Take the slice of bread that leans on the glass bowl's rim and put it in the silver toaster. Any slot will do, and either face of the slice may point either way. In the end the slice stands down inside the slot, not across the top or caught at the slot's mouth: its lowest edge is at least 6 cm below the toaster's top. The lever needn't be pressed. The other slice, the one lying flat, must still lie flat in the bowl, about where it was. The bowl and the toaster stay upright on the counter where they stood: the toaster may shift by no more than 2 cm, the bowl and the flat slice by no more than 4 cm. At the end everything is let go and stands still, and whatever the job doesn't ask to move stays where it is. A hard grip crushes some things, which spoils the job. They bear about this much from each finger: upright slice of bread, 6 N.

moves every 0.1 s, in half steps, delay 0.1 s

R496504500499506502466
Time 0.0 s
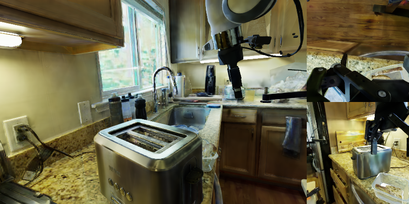C510 R574526385526596510463519409088e630437287

R489510499499512506466
R480516498499522511470
R473522499497530517480
R469528503497540521490
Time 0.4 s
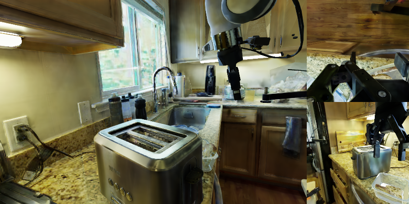C510 R572527384524597508458518411060e630437287

R468532505496546523500
R471534507495550525500
R471534507495552525500
R472534505496552528500
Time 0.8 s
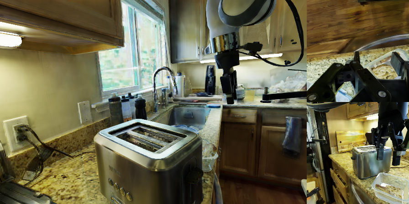C510 R568531384515599502439510422054e628436289

R475532504496552528500
R476532502497552526500
R478532502497554526500
R478532502497554526500
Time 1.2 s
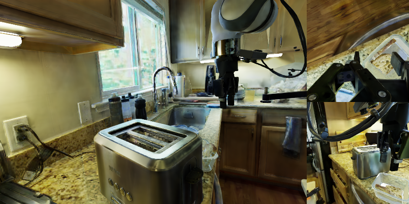C510 R563535384502600497421500439054e628436290

R479532500494554527500
R479534500494552527500
R481534501495552525500
R483534502497554526500
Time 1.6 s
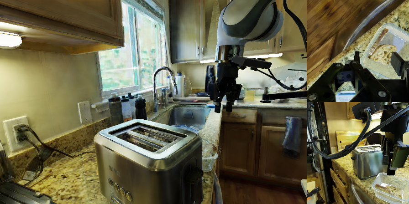C510 R560540384489599495409488461054e628436291

R483534502497554526500
R484534500495552525500
R487532499496548523500
R491524500496540519500
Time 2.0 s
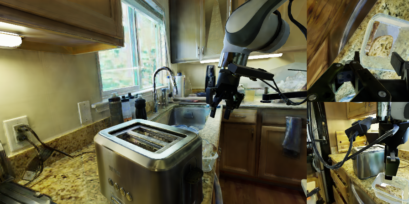C510 R556545384476597498404476484054e628436291

R494520499497532517500
R496516500498528515500
R496516500499526513500
R496512500499522511500
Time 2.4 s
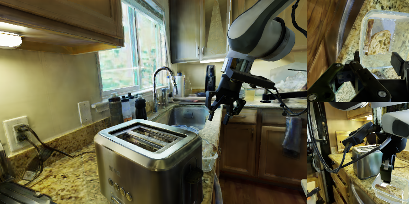C510 R555549384469595500405469499054e628436291

R494512499499520511500
R492512498499520511500
R494510499498516508500
R497506498499510506500
